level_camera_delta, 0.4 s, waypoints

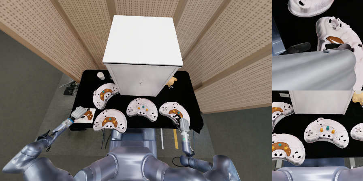R 376 814 34, -50 78 39, 42 -17 89, 35, tips 5 99 113, -7 130 139, -14 88 86, -30 82 72, -47 87 67. L -492 852 92, -2 100 -3, 41 4 91, 61, tips -14 98 126, -7 146 141, 8 84 88, 24 83 75, 41 91 65. Camera 901, 2 93 37, 100 -2 0

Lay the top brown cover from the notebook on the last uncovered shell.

R500500500500500500504t500500499i500499500l500500500 L501506500500500499506t500500500i500500500
